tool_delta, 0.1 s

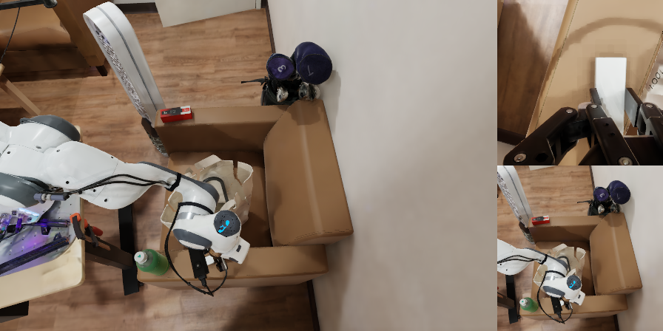R -118 1035 161, -19 98 -10, -36 2 93, 29. Camera 1054, 0 89 45, 100 0 0

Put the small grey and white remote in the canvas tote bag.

R500498451500498501471
